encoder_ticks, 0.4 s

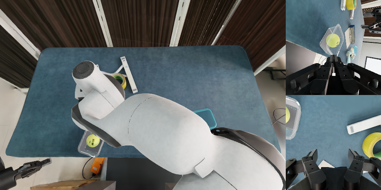R joints 27 23 16 -111 -11 134 -90, 469 163 144, 3 0 -100, 100 7 3, 63. L joints 24 -13 51 -163 -34 109 18, 195 391 149, 46 -72 -53, 29 -44 85, 1. Camera 208 -24 870, 39 1 -92, 2 -100 0
2353,2312,2229,786,1927,3571,1020,63,2324,1899,2634,195,1666,3287,2257,1

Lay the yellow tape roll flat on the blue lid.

2271,2499,2232,1075,1907,3451,715,56,2324,1899,2634,195,1666,3287,2257,0
